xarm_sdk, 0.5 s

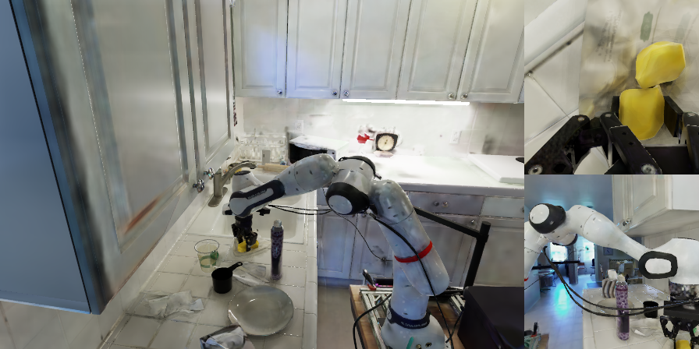R 571 -326 17, 0 0 -100, -73 69 0, 39. Camera 473 861 820, 2 -93 -37, -100 -2 0
arm.set_servo_cartesian([571.5, -326.2, 17.3, 179.9, -0.2, -133.5])
arm.set_gripper_position(402)

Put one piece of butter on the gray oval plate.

arm.set_servo_cartesian([571.0, -325.2, 67.2, 179.9, -0.4, -133.6])
arm.set_gripper_position(398)
